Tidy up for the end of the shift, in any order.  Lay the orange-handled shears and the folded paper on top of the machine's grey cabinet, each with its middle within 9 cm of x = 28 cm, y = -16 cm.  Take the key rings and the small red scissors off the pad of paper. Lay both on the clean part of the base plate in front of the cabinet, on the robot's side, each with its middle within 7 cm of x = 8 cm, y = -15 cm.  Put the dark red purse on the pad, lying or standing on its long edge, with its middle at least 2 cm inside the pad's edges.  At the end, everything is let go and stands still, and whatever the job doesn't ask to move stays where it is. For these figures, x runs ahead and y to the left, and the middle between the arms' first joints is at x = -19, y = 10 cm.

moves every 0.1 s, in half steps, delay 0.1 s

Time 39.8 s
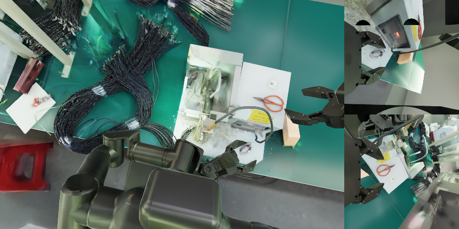C579 R608686298457580542569500572090e637640188 L587733256582547532539494408077e448714256

L472478487515518488500
L462474483518520486500
L459466479520524483500
L452468474518526484500
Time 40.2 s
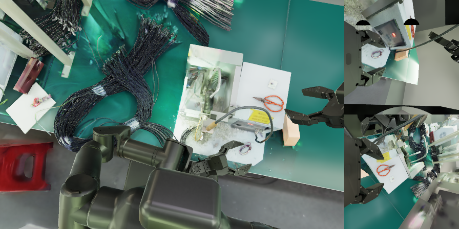C579 R608686298457580542569500572090e637640188 L582728253590535526527501404078e439711260

L450462474518526482500
L444460471516526482500
L440458469512528482500
L433452464500526484500
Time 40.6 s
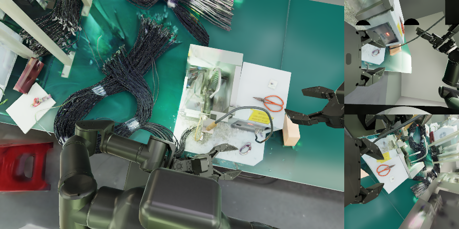C579 R608686298457580542569500572090e637640188 L572720247597520511509510401078e424705264

L425448465488524487500
L438454469475514493500
L453464482468504500500
L460468483466500500500
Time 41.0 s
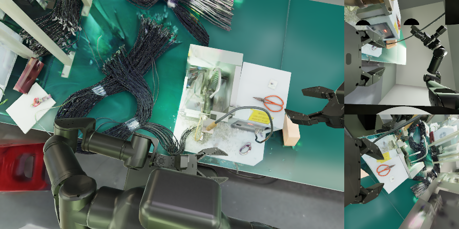C579 R608686298457580542569500572090e637640188 L559711241599514496496498400078e410697263

L458468487466500498500
L448464484480506486500
L440456485495512474500
L461482493498508486500
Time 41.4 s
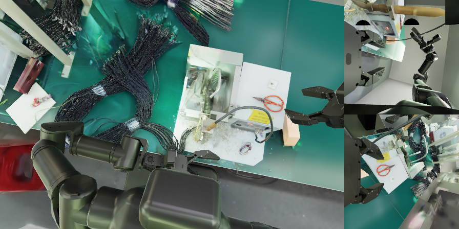C579 R608686298457580542569500572090e637640188 L549702238599505490491481402078e402693259

L488502501
hold
hold
L495504507498498502500e494496497
L481512525495492505500e481484492
